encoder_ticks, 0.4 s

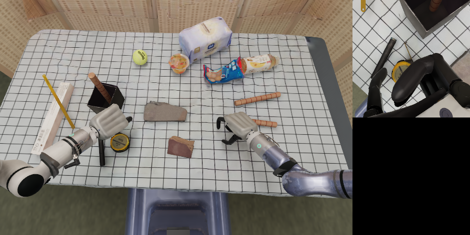R joints 37 -82 5 -97 -57 48 -11, 344 -161 49, -17 54 -83, 96 27 -1, 43, tips -8 87 125, -20 125 145, -22 77 84, -37 81 73, -51 82 59. L joints -52 -67 14 -109 64 57 60, 350 233 100, 8 17 -98, 68 -73 -7, 95, tips 0 66 142, 12 153 148, 16 79 82, 31 83 70, 47 86 60. Camera 142 7 739, 36 1 -93, 1 -100 -1
2471,1118,2100,948,1395,2591,1920,43,-8,87,125,-20,125,145,-22,77,84,-37,81,73,-51,82,59,1451,1290,2205,811,2776,2691,2729,95,0,66,142,12,153,148,16,79,82,31,83,70,47,86,60

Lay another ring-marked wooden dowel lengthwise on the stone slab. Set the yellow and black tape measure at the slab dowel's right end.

2447,1142,2118,975,1465,2613,1927,50,-8,88,124,-20,124,145,-22,77,84,-37,81,73,-51,82,59,1474,1292,2227,943,3005,2650,2427,101,0,66,142,12,153,148,16,79,82,31,83,70,47,86,60
